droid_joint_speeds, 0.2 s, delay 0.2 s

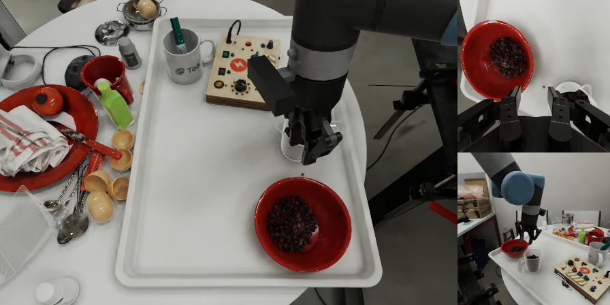R joints -201 -79 139 -142 -79 -44, 378 51 133, -8 23 -97, 38 -89 -24, 38. Camera 485 292 568, 3 -45 -89, -100 -6 0

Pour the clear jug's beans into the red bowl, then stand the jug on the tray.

[-0.35, -0.17, 0.51, -0.72, -0.15, 0.12, 0.41]
